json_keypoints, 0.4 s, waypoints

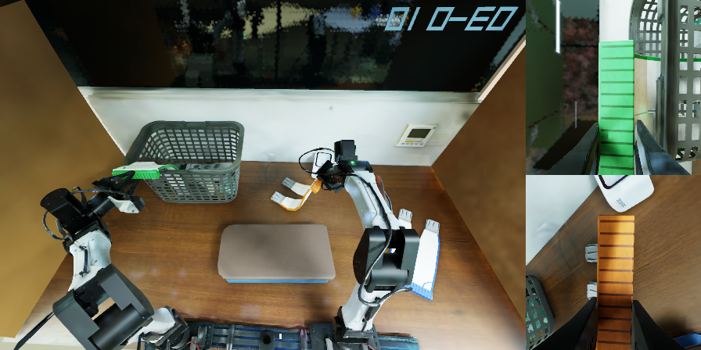R 475 -233 203, 56 14 -82, -52 -71 -48, 27. L 374 393 339, 90 -44 -3, -4 -2 -100, 26. Camera -63 -19 862, 65 2 -76, 1 -100 -2
{"right": {"points": [408.2, -249.7, 301.4, 487.3, -216.0, 214.4, 462.9, -249.5, 192.0]}, "left": {"points": [266.5, 446.6, 343.1, 372.9, 392.8, 316.2, 374.9, 393.7, 362.6]}}

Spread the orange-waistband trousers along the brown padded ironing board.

{"right": {"points": [403.7, -223.2, 367.9, 488.8, -187.4, 290.6, 480.0, -199.8, 277.7]}, "left": {"points": [246.7, 445.8, 313.4, 353.0, 391.1, 299.2, 353.9, 391.3, 319.2]}}
